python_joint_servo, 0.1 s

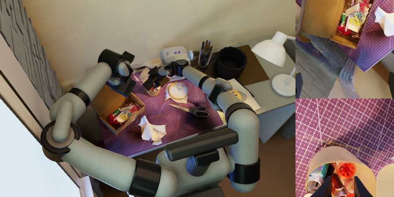R joints -45 10 -44 -46 -35 -18 -56, 569 -46 65, 10 34 -94, 82 50 27, 22. L joints -102 54 -79 -108 103 70 11, 391 153 396, 28 -1 -96, -65 -74 -18, 89. Camera -209 193 1293, 50 -13 -86, -26 -96 0
right.servo_j([-0.782, 0.178, -0.773, -0.795, -0.610, -0.320, -0.982])
right.gripper.move(0.022)
left.servo_j([-1.779, 0.942, -1.383, -1.880, 1.790, 1.226, 0.190])
left.gripper.move(0.089)

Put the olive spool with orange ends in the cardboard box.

right.servo_j([-0.785, 0.167, -0.756, -0.781, -0.621, -0.333, -0.988])
left.servo_j([-1.779, 0.941, -1.389, -1.883, 1.795, 1.220, 0.197])
